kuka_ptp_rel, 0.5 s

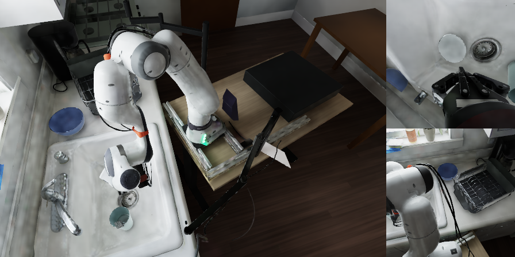R joints -12 28 24 -135 -84 138 91, 489 40 -51, 28 -48 -84, 14 88 -45, 1. Camera 336 534 922, -28 -49 -82, -87 49 0

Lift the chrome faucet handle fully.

PTP_REL {A1 -3.64, A2 -8.96, A3 2.40, A4 -0.86, A5 9.77, A6 7.50, A7 -7.70}
GRIP(0.4)
